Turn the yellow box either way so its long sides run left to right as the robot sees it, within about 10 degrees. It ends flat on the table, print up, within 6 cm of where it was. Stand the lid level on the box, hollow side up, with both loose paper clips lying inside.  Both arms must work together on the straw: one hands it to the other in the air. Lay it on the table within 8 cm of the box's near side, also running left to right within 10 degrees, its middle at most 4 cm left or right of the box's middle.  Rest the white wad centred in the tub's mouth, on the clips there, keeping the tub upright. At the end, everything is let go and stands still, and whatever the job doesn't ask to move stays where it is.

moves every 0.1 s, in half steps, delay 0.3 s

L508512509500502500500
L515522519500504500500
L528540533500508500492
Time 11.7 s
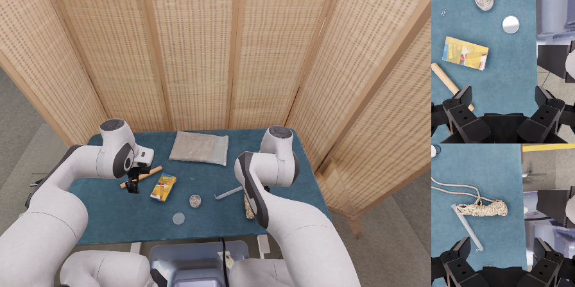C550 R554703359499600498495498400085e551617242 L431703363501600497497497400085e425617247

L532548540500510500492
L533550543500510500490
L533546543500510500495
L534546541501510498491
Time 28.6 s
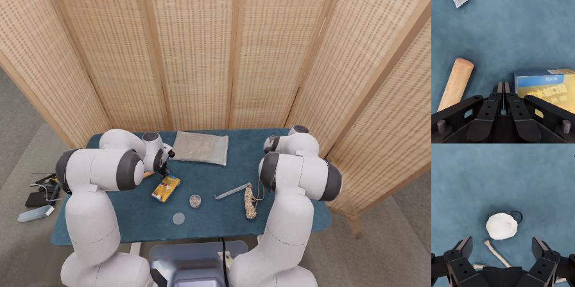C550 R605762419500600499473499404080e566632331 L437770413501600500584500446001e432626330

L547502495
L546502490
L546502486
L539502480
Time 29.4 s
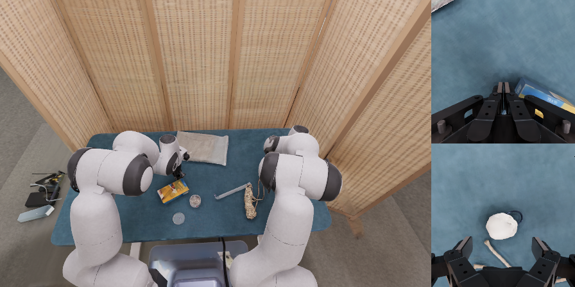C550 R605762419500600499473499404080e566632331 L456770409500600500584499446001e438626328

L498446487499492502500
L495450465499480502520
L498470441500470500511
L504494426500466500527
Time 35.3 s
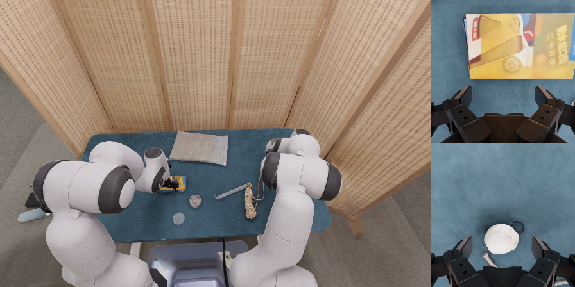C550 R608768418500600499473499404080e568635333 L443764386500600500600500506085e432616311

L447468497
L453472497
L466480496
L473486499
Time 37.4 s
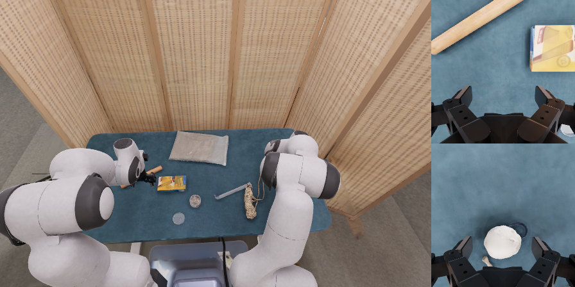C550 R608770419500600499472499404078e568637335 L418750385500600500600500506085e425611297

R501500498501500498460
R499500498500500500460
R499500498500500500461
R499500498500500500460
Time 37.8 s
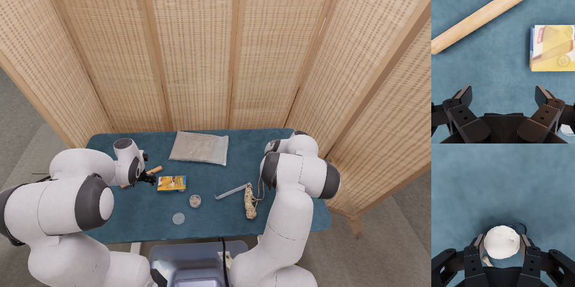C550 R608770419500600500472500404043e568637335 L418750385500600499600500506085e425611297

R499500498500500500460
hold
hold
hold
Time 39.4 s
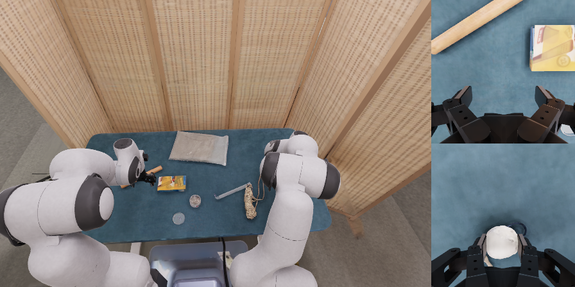C550 R608769419501600500472500404040e568636334 L418750385500600499600500506085e425611297

R485446494
R461462485500496500490
R444476478
R435490473498496499490
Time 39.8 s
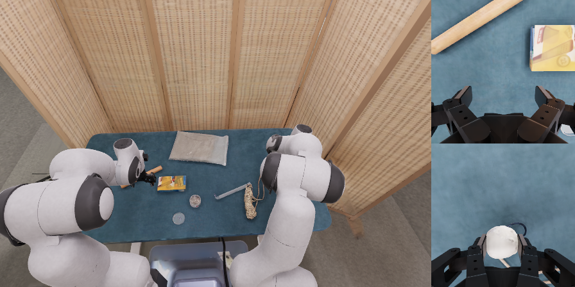C550 R607758419500600500472500404040e566630328 L418750385500600499600500506085e425611297

R436494477500494500490
R440496478500494500490
R438500476
R438500476500496500490
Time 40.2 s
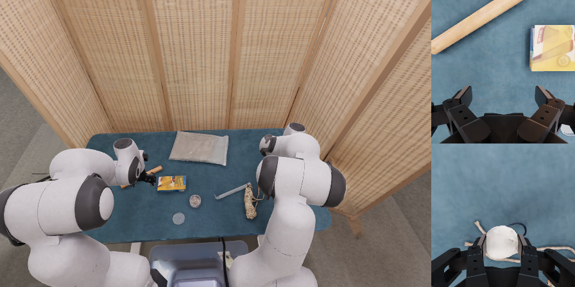C550 R595753415500600500476500403040e562625322 L418750385500600499600500506085e425611297

R436498477500494500490
R438498478501496498490
R438498478501496498490
R436500477500494500490
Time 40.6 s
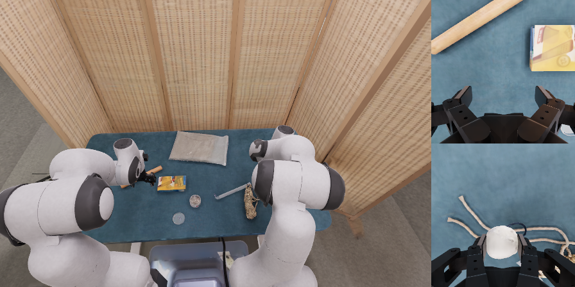C550 R581753410500600499479499402040e558621318 L418750385500600499600500506085e425611297

R438498476
R440498478502496501490
R438498478502494501490
R438500478
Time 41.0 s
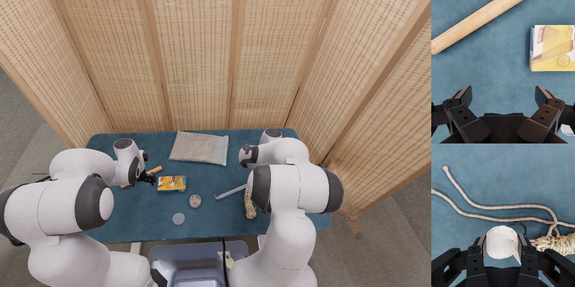C550 R567753405500600499483499401040e555619313 L418750385500600499600500506085e425611297

R438498478500496500490
R437498480501494498490
R436498477
R438500478500496500490
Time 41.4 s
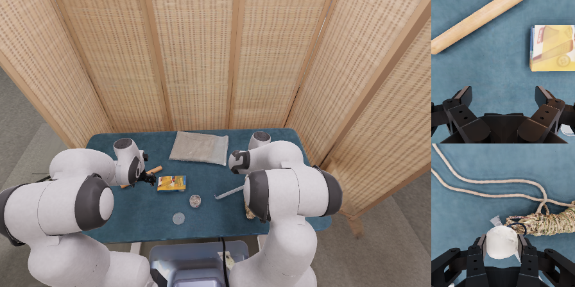C550 R554753400500600500487500401040e552617309 L418750385500600500600500506085e425611297

R438500478
R439502480500496500490
R435502479500494500490
R435502479
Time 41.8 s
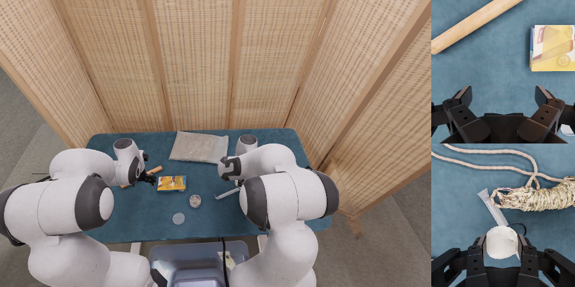C550 R540753395500600500490500400040e549616306 L418750385500600500600500506085e425611297

R438502478500496500490
R440502478500494500490
R437502480
R437502480500496500490
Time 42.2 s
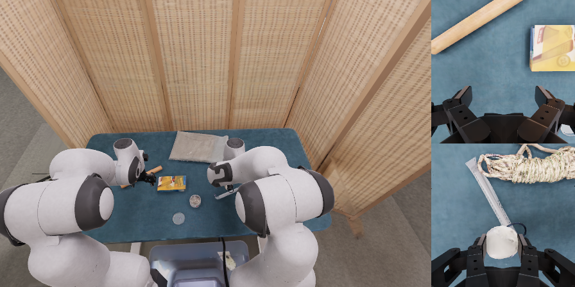C550 R526754391500600500494500400040e546615305 L418750385500600500600500506085e425611297

R437502480500494500490
R437504480
R437504482500496500490
R435504481500494500490
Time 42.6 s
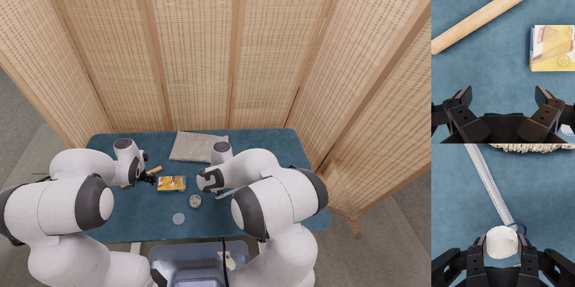C550 R513754386500600500498500400040e543615304 L418750385500600500600500506085e425611297

R434504483
R440504485500496500490
R448504485
R461502491500498500490
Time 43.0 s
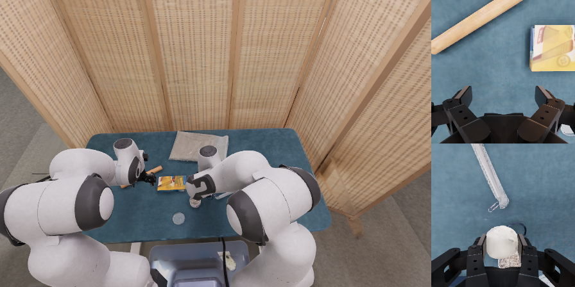C550 R499755381500600500502500400040e540615304 L418750385500600500600500506085e425611297

R471502494
R474502497500498500490
R476504497
R480502498
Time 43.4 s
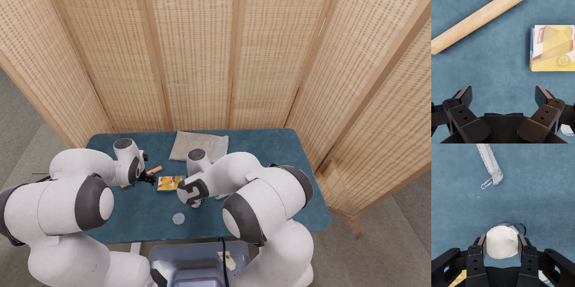C550 R489755377500600500504500400040e537616304 L418750385500600500600500506085e425611297

R486502498
R488500499501498498490
R485500500
R485502500
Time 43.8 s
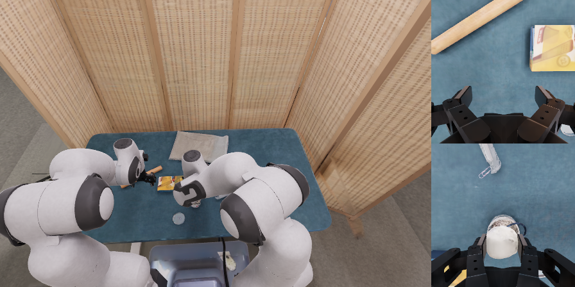C550 R485756376500600500505500400040e536616305 L418750385500600500600500506085e425611297

R486502498
R492502500
R496500501
R501500504
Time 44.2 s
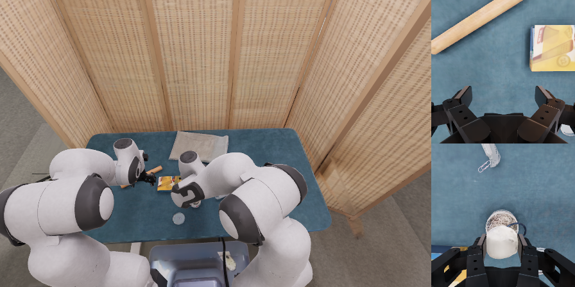C550 R482756375501600501506500400040e535617305 L418750385500600500600500506085e425611297

R501500504
R501500504
hold
hold
hold
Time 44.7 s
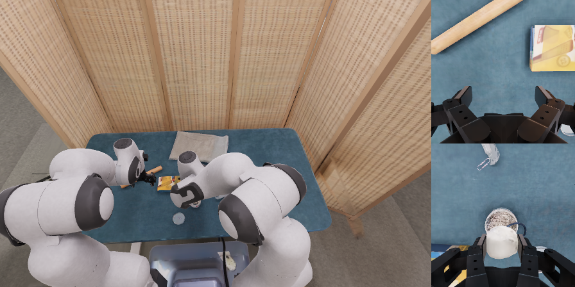C550 R482756375501600500506500400040e535617305 L418750385500600500600500506085e425611297

hold
R506510500
R514518502
R512516501
R508514502
R502512499
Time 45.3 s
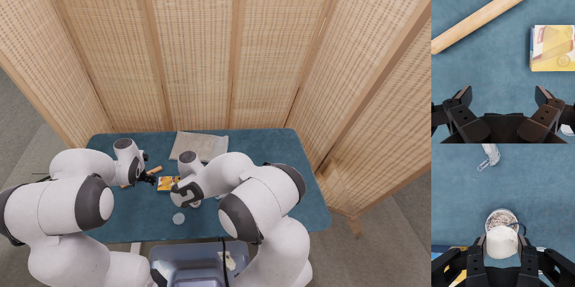C550 R482757375501600500506500400039e535617306 L418750385500600500600500506085e425611297

R504516499
R506516500
R504510501
R502510501
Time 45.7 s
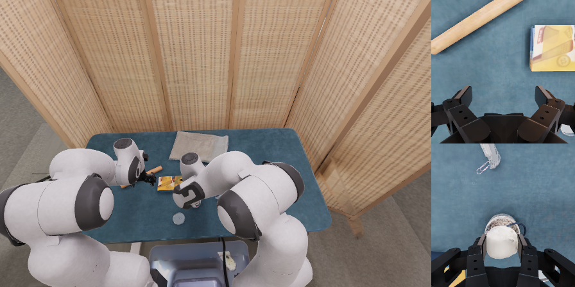C550 R484760376501600500506500400039e534618308 L418750385500600500600500506085e425611297

R500512500
R500510500
R500506500
hold
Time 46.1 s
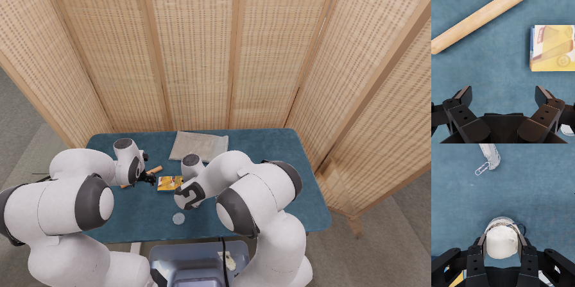C550 R485763376501600500506500400039e534619309 L418750385500600500600500506085e425611297

hold
hold
R500500500499500502531
R500500500499500502531
R500500500500500500531 L516502501501504498500
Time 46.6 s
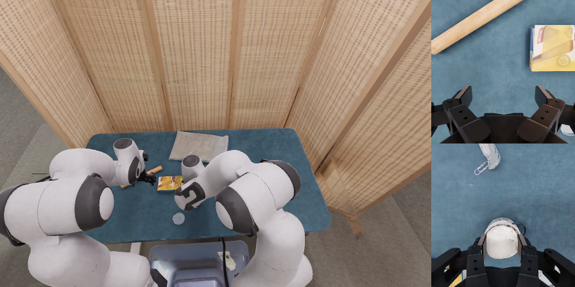C550 R485764376501600500506500400039e533619310 L418750385500600500600500506085e425611297

R499500498500500500522 L531502501502510499500
R501482498500500500513 L556502501502516499493
R502464499500500500505 L566502502502518499493
R528454496 L570502501503518497492
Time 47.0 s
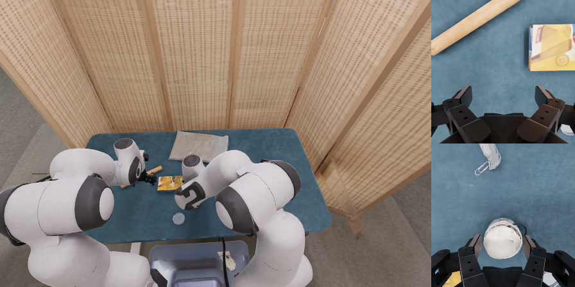C550 R485764376501600500506500400061e534619310 L419750385500600500600500504085e425611297

R549458489 L566502502503518497500
R568478486 L565504500503520497493
R570486487 L568504503502520499500
R568492486 L570506503502518499493
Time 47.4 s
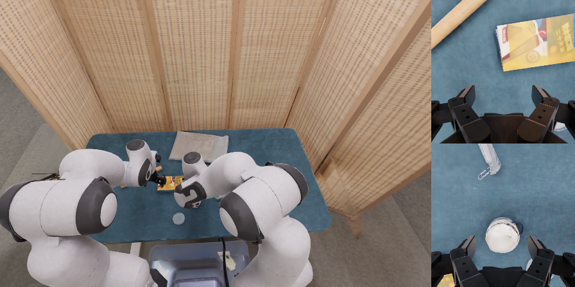C550 R488757375501600500506500400070e536616305 L433750386501600502600499490075e427611297

R570492487 L568506503502518499500
R570494487 L565504504501520496493
R568494486 L568502503501520496500
R568494488 L567504505502518499493
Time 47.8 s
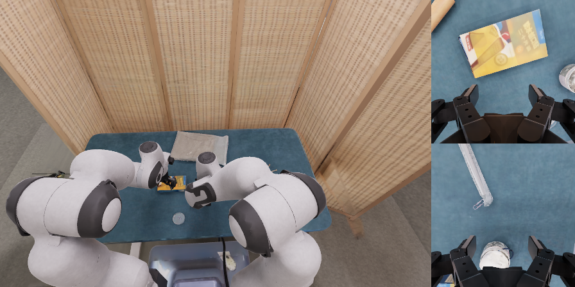C550 R502755373501600500506500400070e541613297 L447751386503600504597498475067e430612298

R568494488 L569504505502518499500
R570494487 L568506503502520499494
R570496487 L567504505502520499500
R570494487 L568504503503518497493
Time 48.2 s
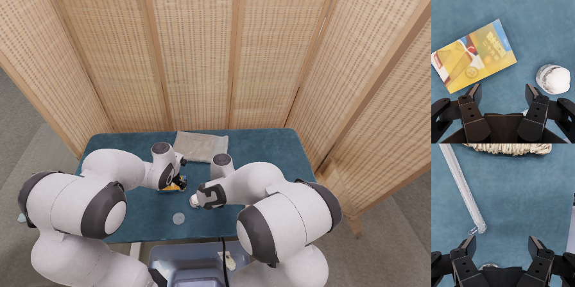C550 R517754371501600500506500400070e546611291 L461751386505600505592498461058e433612300

R570494489 L568504503501518498495
R570494489 L567504505501520498493
R570496487 L569504505501520498500
R570496487 L567504505502520499493
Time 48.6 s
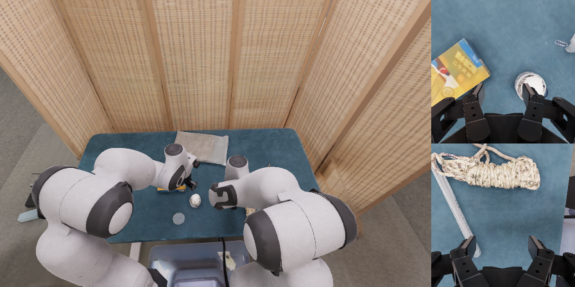C550 R531753368501600500506500400070e549610286 L475751386507600507585498448050e436613303

R570494487 L568504503502520499500
R570494489 L568506503502518499493
R570494487 L570506503502518499500
R570496487 L567510505502520499494
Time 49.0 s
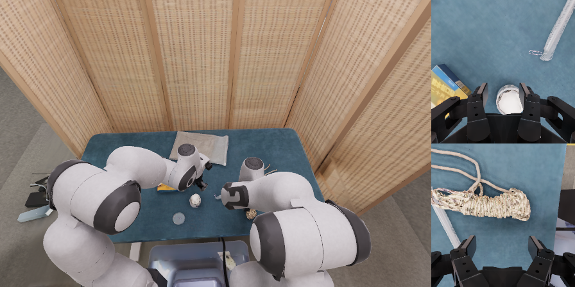C550 R546752366501600500506500400070e552610282 L489752387509599507576498435041e440615306

R570494487 L567514505503520497500
R568494486 L563522504501520496500
R568494486 L562530503501520498500
R566496488 L559532504502518499500
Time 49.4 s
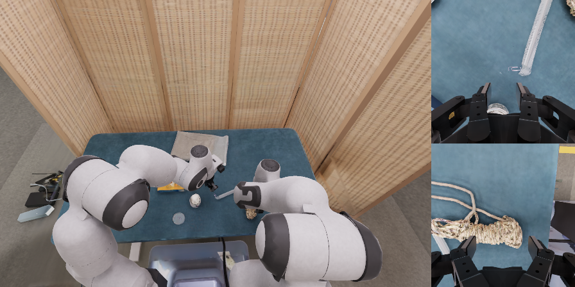C550 R561752363501600500506500400070e555610279 L503753387511599508566499425034e444618311

R557496489 L553528505502516499500
R543496494 L537520502501512498500
R533496495 L528516504500510500500
R529496494 L526512505502508501500
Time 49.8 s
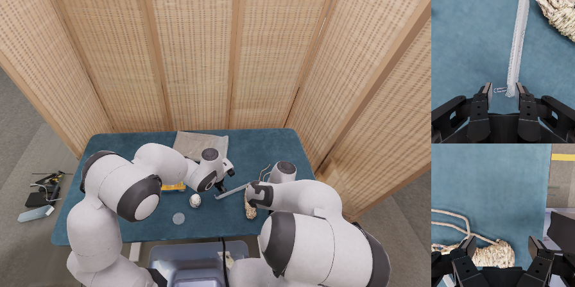C550 R575751361501600500506500400070e556610277 L515759387514599508554499416032e449622317

R526498495 L525514501500506500500
R522498496 L518512501501504498500
R517498499 L513510504501504498500
R515500498 L512508501
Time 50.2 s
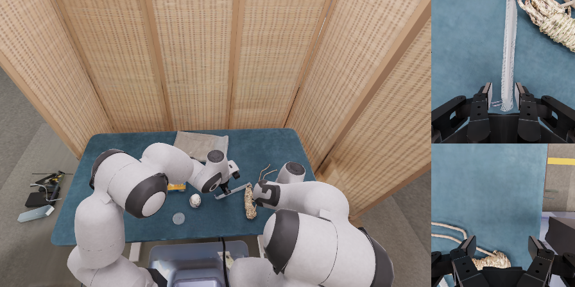C550 R581750360501600500506500400070e557610276 L521762387514599507548500412032e452625321

R515500498 L515508500500504500500
R515500498 L514506502
R517498499 L514508502500504500500
R511498499 L508506502
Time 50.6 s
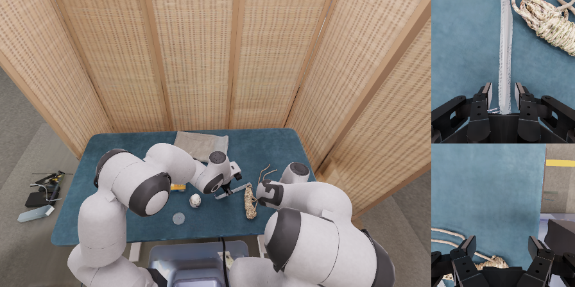C550 R585750359500600500506500400070e558610276 L524763388515599508545500411032e454626322

R504498499 L504504501
hold
hold
hold
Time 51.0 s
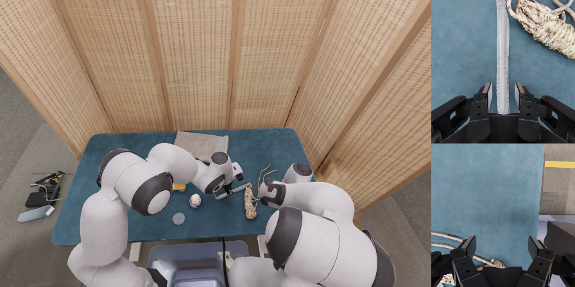C550 R587750359501600500506500400070e558610277 L525764388515599507543500410032e455627323

L498504499
L492508498500502500500
L492506498
L490506497
L492508498
L493508496500502500500
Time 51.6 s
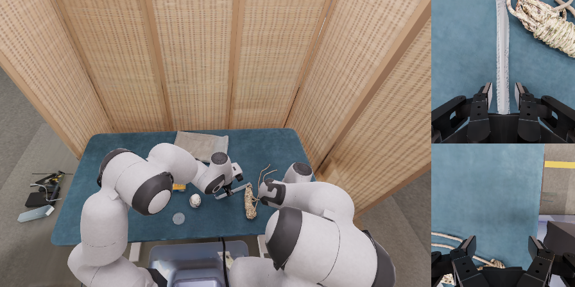C550 R587750359501600500506500400070e558610277 L525765388515599507543500410032e455628323

L492508498
L492508498
L492506498
L496510499
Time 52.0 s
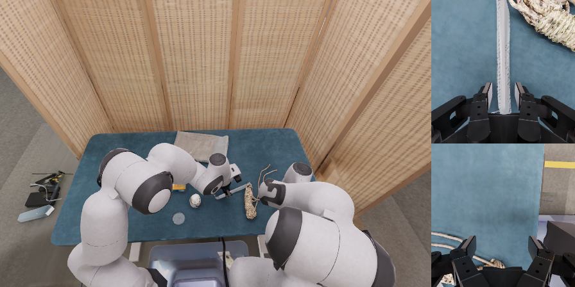C550 R587750359501600500506500400070e558610277 L523767387515599507542500409032e455628324

L500512500
L500516500
L500514500
L499512502
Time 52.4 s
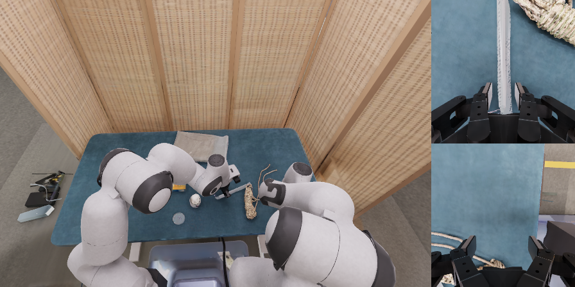C550 R587750359501600500506500400070e558610277 L522768387515599507542500409032e455628324

L502512501
L501510502
L499508502
L499504502
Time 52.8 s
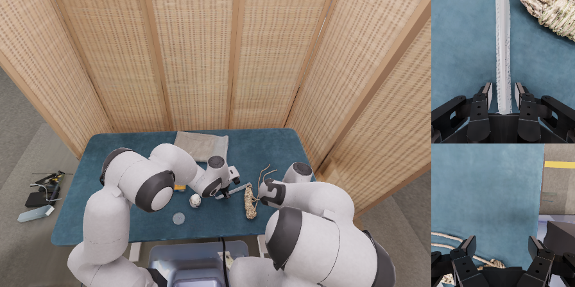C550 R587750359501600500506500400070e558610277 L522771387515599507542500409032e455630326

L500506500
L500506500
L500506500
L499506502
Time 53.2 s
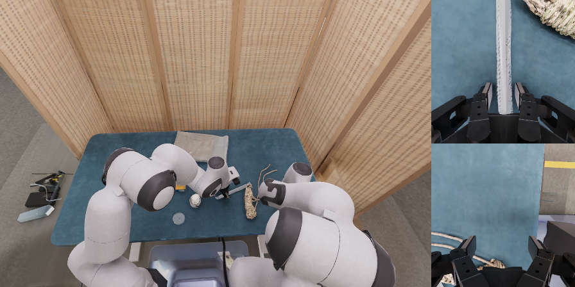C550 R587750359501600500506500400070e558610277 L522772387515599507542500409032e456631327

L499508502
L500500500
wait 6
L500498500
hold
L500496500
L500496500500500500467
L500496500500500500467
L498498499500500500472
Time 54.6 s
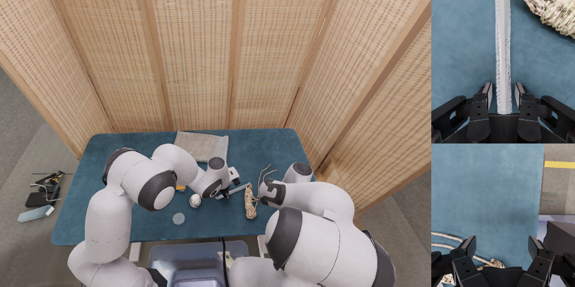C550 R587750359501600500506500400070e558610277 L522773387515599507542500409032e456631327

L498500499500500500481
L498500499500500500490
L498500499500500500490
L498500499500500500490
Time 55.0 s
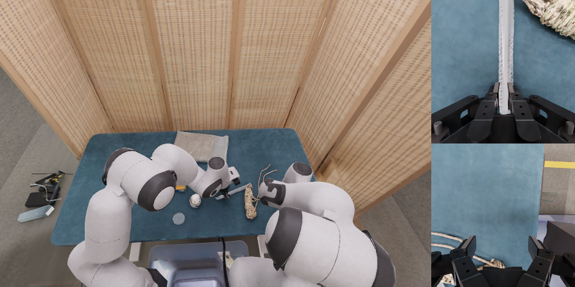C550 R587750359501600500506500400070e558610276 L522772387516599507542500409010e456631327

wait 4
R489490503
R477478506499500502500
R457466511499500504495
R448462514499500504495
R439470518499500504494 L493494504
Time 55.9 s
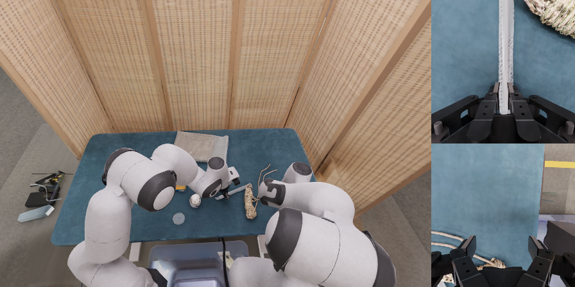C550 R586749359500600500506500400070e558610275 L522772387515599507542500409010e456631327

R434480519 L487490511
R434494519499500504500 L474490518
R434498519498500506500 L469496520
R434500519 L472488519
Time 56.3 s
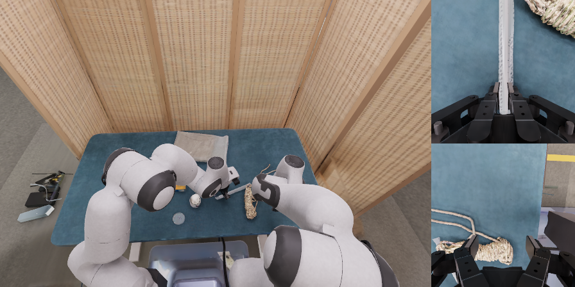C550 R575742362498600500507500400063e556610269 L521772387516598508542500409010e456630327

R434502521499500504500 L477474516
R431502522499500504494 L490448505498504499490
R433502522501500504494 L499436498498506499490
R435500523501502504494 L494434492498508501490
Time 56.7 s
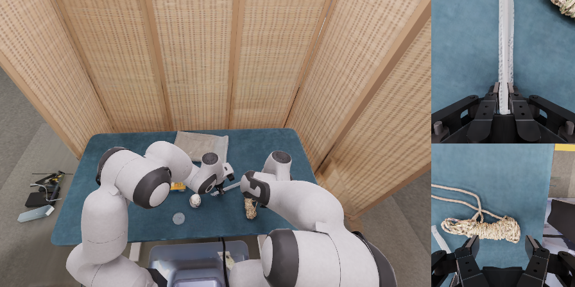C550 R561741365495600499507500400062e556610271 L515770392516598508542500409010e452629326

R432502520 L482440489499508502490
R432502520499500504500 L462458481500512500490
R433502522 L449472473500514500490
R435502523498500506500 L440488468498516499490
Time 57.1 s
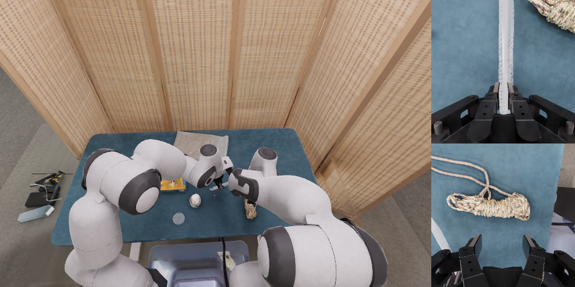C550 R547741369493600500506500400055e554610274 L514757392516599507538500407010e447623320

R433502522 L442490471498518499490
R431502522498500506494 L444492469498516499490
R431502522501500504494 L442492469500516500490
R441502518501500504495 L448492471501514498490
